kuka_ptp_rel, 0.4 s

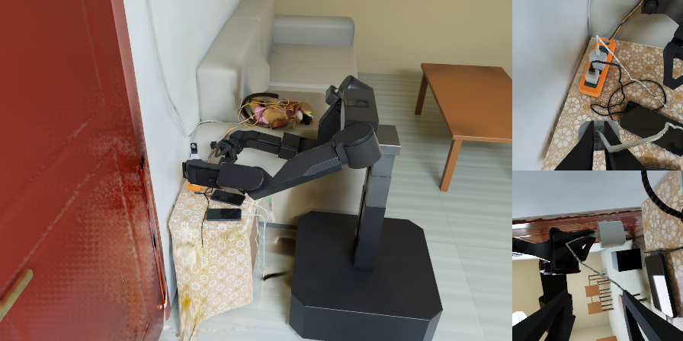R joints -28 7 2 -74 -92 -20 68, 547 -93 174, 40 91 -13, -13 -9 -99, 55. L joints 66 -8 -53 30 40 -58 -29, 624 -3 170, 20 -73 -65, -97 -26 0, 9. Camera 162 1500 1239, 11 -82 -56, -99 -14 0

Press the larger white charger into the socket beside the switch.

R: GRIP(54.3)
L: PTP_REL {A1 -0.03, A2 0.02, A3 0.10, A4 0.30, A5 0.17, A6 0.11, A7 -0.35}
L: GRIP(0.0)
